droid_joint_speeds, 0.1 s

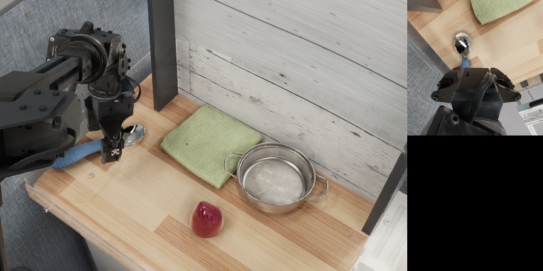R joints 31 26 6 9 61 55, 292 197 47, -15 8 -99, -50 -87 0, 50. Camera 35 -158 612, 48 36 -80, 59 -80 0

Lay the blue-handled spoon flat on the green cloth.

[0.02, 0.15, 0.00, 0.02, -0.15, -0.02, 0.00]
